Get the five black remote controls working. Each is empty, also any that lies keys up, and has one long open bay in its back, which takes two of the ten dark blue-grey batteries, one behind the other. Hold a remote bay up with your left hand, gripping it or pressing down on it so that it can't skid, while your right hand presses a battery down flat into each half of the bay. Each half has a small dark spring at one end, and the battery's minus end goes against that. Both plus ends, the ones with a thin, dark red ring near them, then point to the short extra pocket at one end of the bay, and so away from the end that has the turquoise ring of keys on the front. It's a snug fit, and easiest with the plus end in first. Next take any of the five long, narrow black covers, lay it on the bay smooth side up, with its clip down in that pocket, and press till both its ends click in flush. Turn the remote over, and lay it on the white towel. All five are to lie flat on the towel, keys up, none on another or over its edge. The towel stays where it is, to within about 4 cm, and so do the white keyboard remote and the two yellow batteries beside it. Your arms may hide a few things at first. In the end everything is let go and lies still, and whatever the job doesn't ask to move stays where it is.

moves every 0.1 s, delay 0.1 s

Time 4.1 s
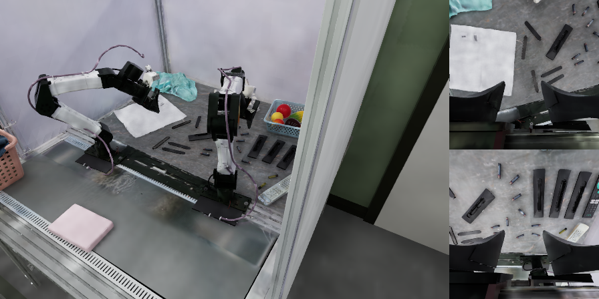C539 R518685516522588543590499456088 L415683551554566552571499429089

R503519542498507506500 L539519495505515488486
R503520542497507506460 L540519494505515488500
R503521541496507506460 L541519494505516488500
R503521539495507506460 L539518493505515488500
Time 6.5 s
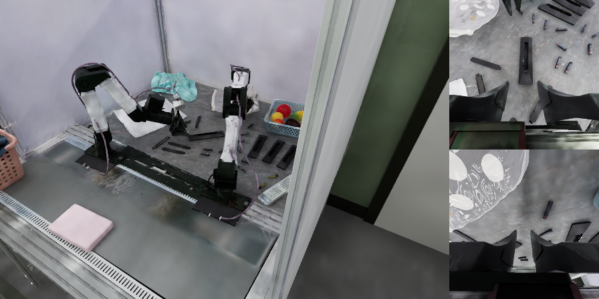C539 R519715568506599516583504444031 L455712546589539523525500403071

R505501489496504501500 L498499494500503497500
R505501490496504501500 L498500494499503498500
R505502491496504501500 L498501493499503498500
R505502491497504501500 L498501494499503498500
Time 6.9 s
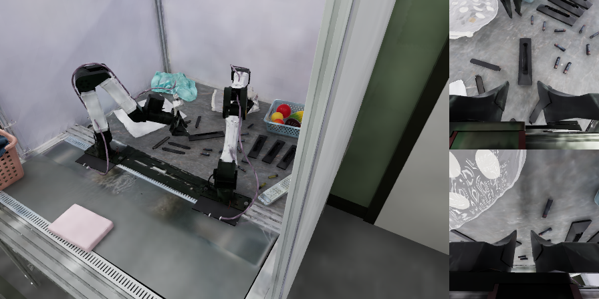C539 R519715567506599514582503443031 L455711546590538522524500403071

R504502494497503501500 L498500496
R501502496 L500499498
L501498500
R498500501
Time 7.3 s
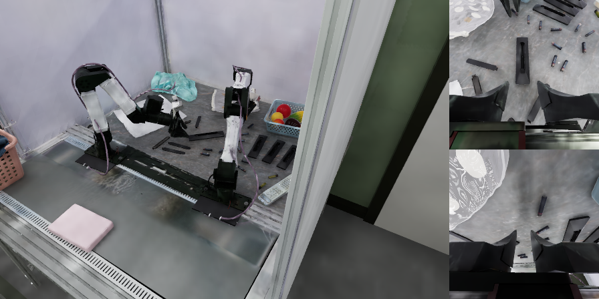C539 R520716564505599510580502440031 L455712544591537519521499402071

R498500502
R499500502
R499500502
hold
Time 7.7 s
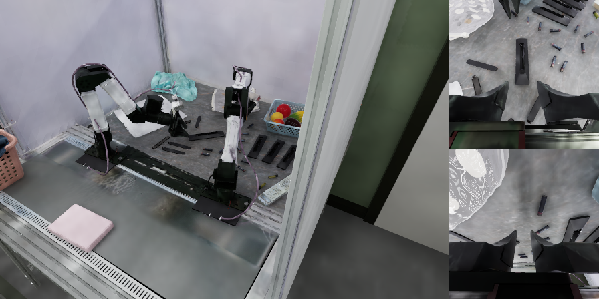C539 R520715564505599510580502440031 L455711544591537519521499402071

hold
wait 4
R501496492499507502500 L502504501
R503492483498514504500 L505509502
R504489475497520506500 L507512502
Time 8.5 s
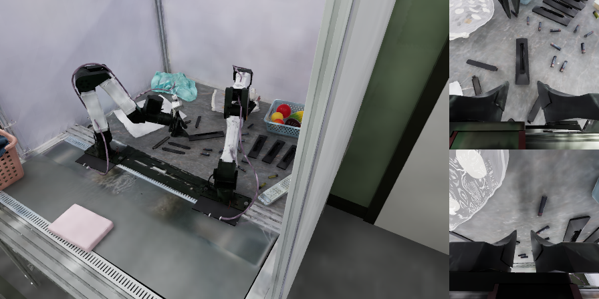C539 R520716564505599510580502439031 L455711544591537519521499402071

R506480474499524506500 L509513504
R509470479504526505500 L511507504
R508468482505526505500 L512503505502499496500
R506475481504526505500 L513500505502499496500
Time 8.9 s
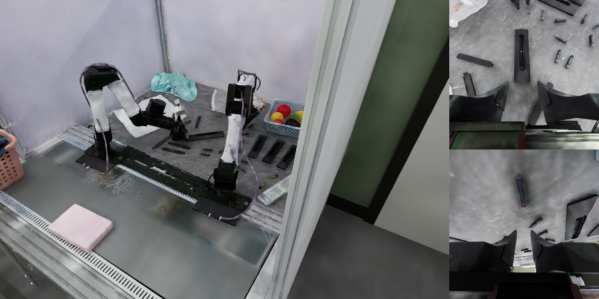C539 R521717554499600499564500424031 L455719544589541518521498402071

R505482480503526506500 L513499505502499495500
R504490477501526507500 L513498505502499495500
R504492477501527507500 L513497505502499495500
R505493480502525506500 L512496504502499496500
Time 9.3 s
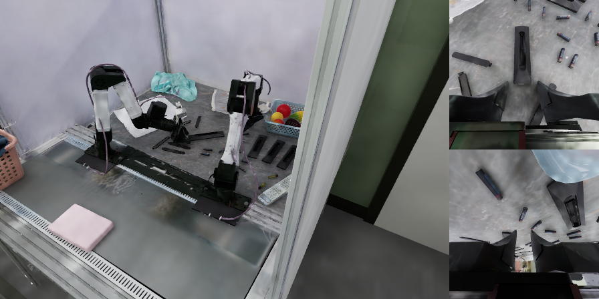C539 R522714547494600498547501412031 L456722544590541518521498402071

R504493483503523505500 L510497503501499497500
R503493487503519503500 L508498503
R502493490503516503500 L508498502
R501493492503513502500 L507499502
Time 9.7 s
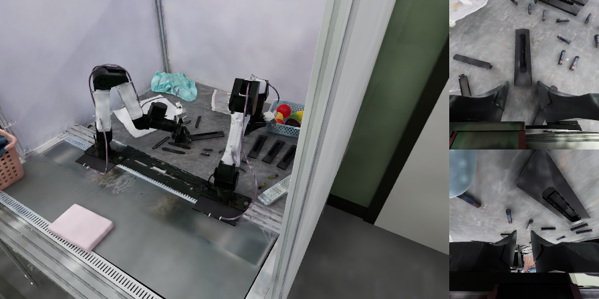C539 R524716540488599498525501403031 L457722545591538519521499402071

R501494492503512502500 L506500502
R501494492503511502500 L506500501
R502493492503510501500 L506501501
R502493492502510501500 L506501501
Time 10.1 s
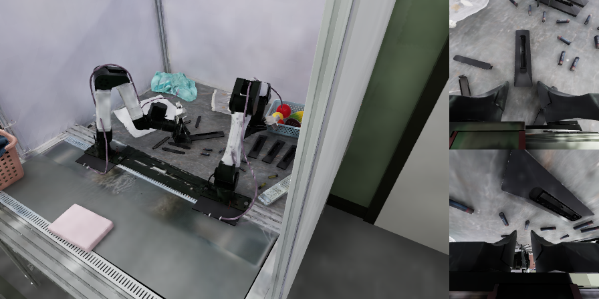C539 R524717538485599498515501401031 L458722545591537519521499402071

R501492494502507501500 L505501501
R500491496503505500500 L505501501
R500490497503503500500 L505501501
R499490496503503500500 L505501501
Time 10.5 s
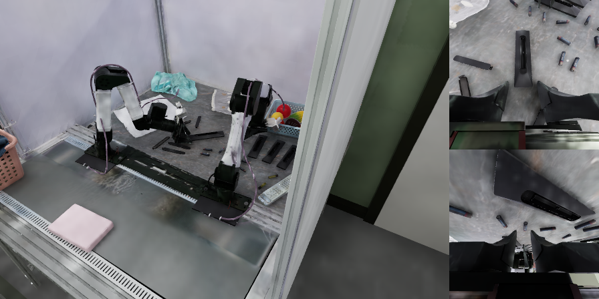C539 R525718537484599499509501400031 L458722545591537519521499402071

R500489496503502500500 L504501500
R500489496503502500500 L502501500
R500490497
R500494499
